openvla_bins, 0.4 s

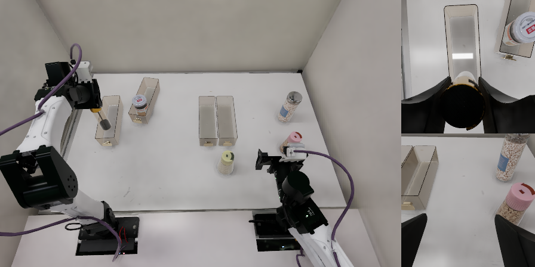R 260 61 794, -2 -81 58, 100 -1 2, 97. L -397 -116 832, -2 -22 98, 100 -4 1, 41. Camera 849, 1 -52 -85

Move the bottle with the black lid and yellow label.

128 128 128 128 128 128 254 128 141 143 140 125 127 54
